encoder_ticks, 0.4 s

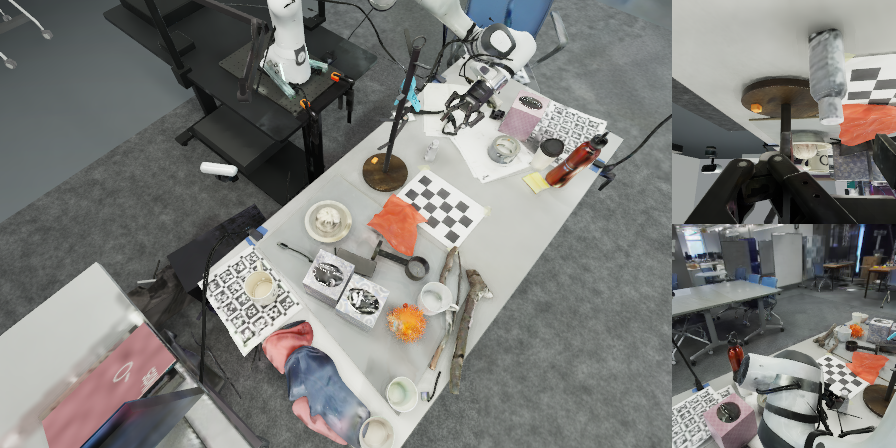R joints 46 78 -48 -50 3 86 123, 656 115 138, -20 -78 -60, 97 -24 0, 63. Camera 896 -793 1028, -29 35 -89, 76 64 0
2574,2939,1506,1484,2087,3030,3445,63

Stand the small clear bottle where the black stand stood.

done
